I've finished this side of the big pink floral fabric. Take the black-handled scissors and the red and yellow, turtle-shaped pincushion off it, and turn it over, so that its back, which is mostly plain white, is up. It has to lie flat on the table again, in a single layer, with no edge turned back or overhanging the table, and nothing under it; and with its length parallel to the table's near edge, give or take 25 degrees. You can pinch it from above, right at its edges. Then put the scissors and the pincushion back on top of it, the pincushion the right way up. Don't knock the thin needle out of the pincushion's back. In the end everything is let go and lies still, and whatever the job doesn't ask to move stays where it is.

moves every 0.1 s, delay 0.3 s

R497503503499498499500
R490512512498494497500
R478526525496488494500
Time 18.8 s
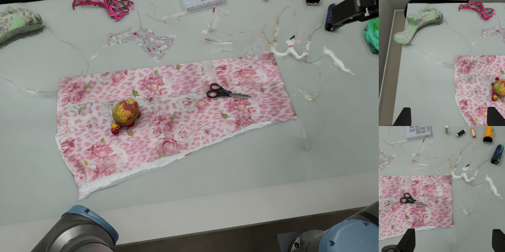C563 R575614361491588546599502515088 L394610336493587549599500515087

R467542536494481491500
R459558542491475489500
R453572544489471488500
R450584542488468488500
R450595537488466488500
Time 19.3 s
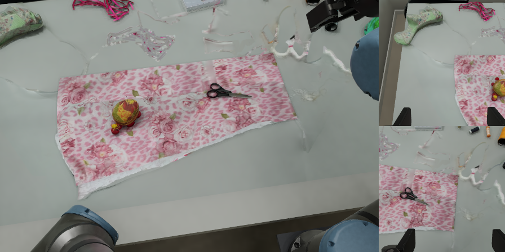C563 R565628372492592538593493536088 L394610336493587549599500515087

R453601529487465489500
R457603519487466491500
R463599510487468492500
R470591503489472494500
R477578498490476495500
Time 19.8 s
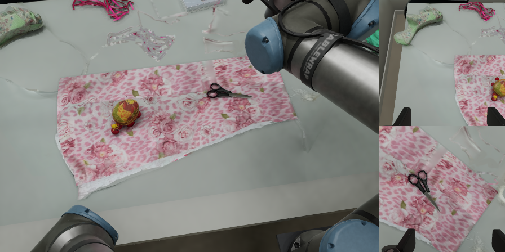C563 R543670388495599515560490580088 L394610336493587549599500515087

R484561496492482497500
R491538496495488498500
R497517498498495499500
R499504499
hold
